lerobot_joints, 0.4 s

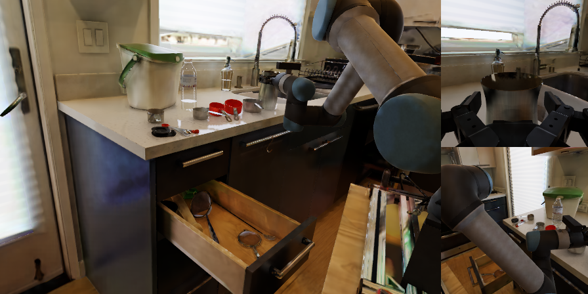R joints -221 -26 79 -233 -81 0, 764 -429 135, 85 -53 0, -53 -85 0, 85. Camera 43 643 280, 64 -69 -35, -71 -70 7
{"j1.pos": -220.6, "j2.pos": -25.7, "j3.pos": 79.4, "j4.pos": -233.4, "j5.pos": -81.4, "j6.pos": -0.1, "grip.pos": 100}

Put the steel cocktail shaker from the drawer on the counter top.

{"j1.pos": -221.1, "j2.pos": -29.6, "j3.pos": 85.1, "j4.pos": -235.4, "j5.pos": -81.0, "j6.pos": -0.1, "grip.pos": 100}
